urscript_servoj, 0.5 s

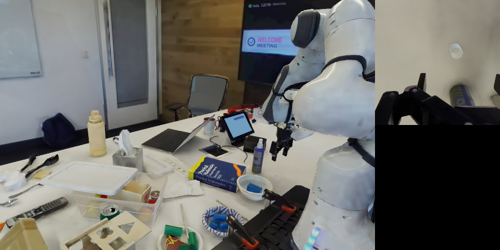R joints -55 46 0 -108 1 156 -50, 506 369 116, 2 2 -100, -99 10 -2, 88. Camera -559 -98 652, 64 69 -33, 74 -67 3
servoj([-0.9535, 0.8067, 0.0061, -1.8786, 0.0098, 2.7309, -0.8692])
rq_move(0)

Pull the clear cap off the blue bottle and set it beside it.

servoj([-0.9496, 0.7911, 0.0014, -1.8972, 0.0071, 2.7030, -0.8657])
